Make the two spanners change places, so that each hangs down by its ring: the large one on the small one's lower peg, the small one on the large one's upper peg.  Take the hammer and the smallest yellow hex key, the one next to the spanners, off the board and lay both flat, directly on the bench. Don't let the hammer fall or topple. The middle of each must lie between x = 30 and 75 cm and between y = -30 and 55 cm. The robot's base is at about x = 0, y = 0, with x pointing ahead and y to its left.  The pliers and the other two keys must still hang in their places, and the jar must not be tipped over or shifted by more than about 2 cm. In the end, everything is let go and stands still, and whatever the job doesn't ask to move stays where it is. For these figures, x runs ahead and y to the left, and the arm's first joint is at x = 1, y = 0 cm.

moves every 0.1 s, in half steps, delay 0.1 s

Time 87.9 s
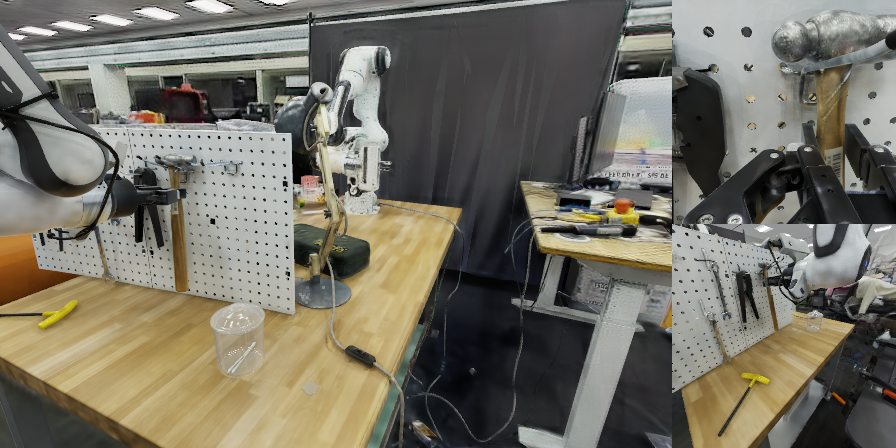C517 R412542437538513592592500462026e381437311

R501500498500500500474
R501500498500500500474
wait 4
R499482496
R499466491
R496452475
R496438463
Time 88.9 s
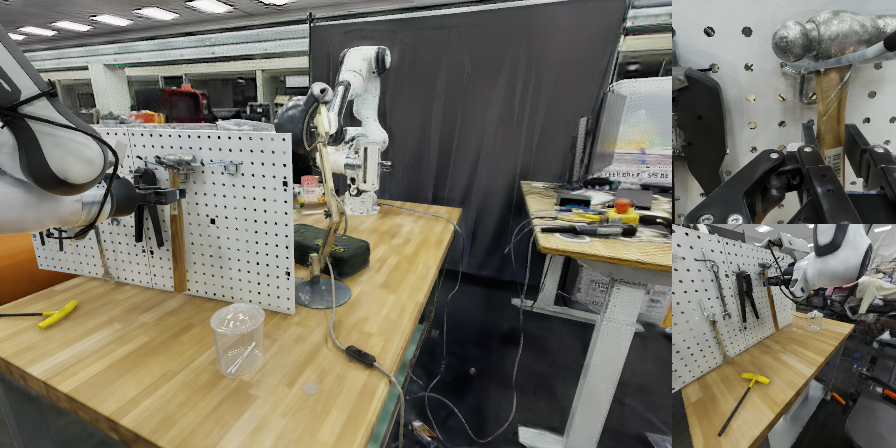C517 R412542437537514592593500462026e381437309

R494428439
R493424417505502498490
R494432426507502498490
R491432423507502498490
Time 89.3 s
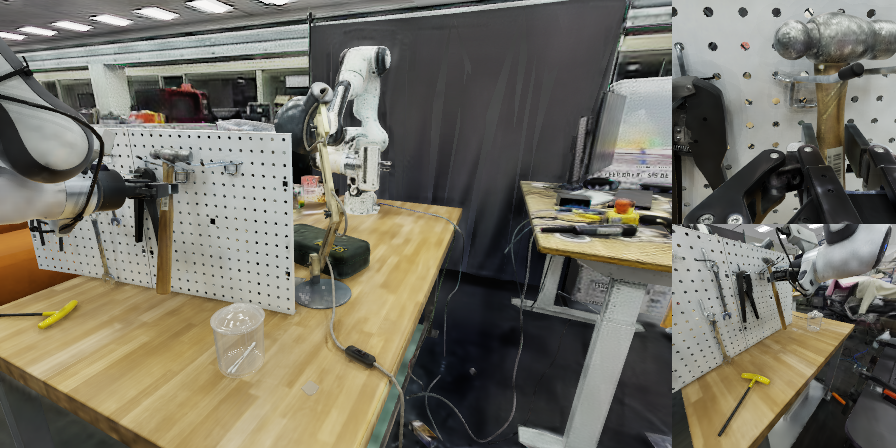C517 R411538429537515592593499462026e379434301

R490432420506502500490
R491440435506502500490
R489446428508502501490
R485452423508502503490
